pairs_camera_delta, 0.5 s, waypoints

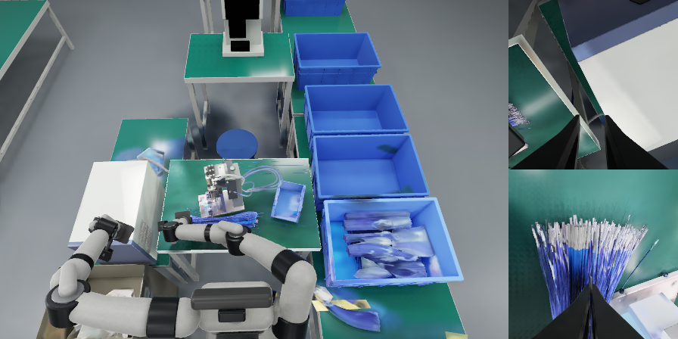R -302 249 1304, 3 20 98, -13 -97 20, 1. L -523 251 1138, -15 26 95, -93 -38 -5, 20. Camera 1288, 0 -53 -85

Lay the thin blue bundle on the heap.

R: position x=-2 y=+0 z=-1 rotation rx=+0.2 ry=-0.3 rz=-0.3 grip=+12 | L: position x=+0 y=+0 z=+0 rotation rx=+0.0 ry=+0.0 rz=+0.1 grip=+1
